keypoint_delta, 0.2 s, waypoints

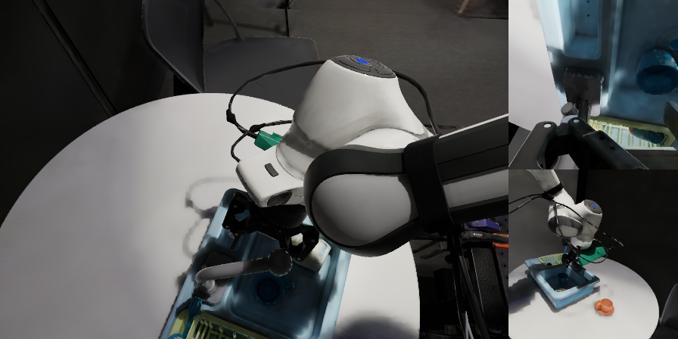R 3 559 123, -32 87 -38, 92 18 -36, 70. Camera 721, 0 89 45, 100 0 0

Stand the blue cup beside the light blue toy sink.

R542509483500506520498495490
